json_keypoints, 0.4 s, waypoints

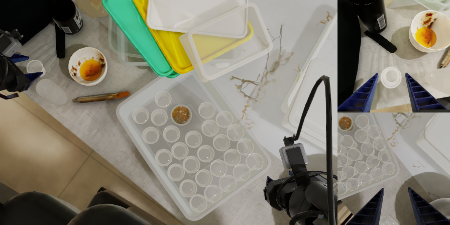R 321 -225 151, 27 26 -93, 71 -71 1, 50. L 259 445 60, 59 -17 -79, -28 -96 0, 56. Camera 200 -5 965, 14 8 -99, 51 -86 0
{"right": {"points": [289.0, -256.2, 262.2, 296.7, -200.4, 150.6, 346.0, -249.9, 151.1]}, "left": {"points": [188.5, 465.3, 154.7, 248.3, 408.3, 59.7, 269.4, 481.5, 59.6]}}

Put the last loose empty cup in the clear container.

{"right": {"points": [288.9, -256.4, 262.0, 297.0, -200.9, 150.4, 345.7, -249.7, 150.9]}, "left": {"points": [187.7, 466.9, 129.2, 249.2, 413.8, 34.5, 268.3, 479.2, 34.7]}}
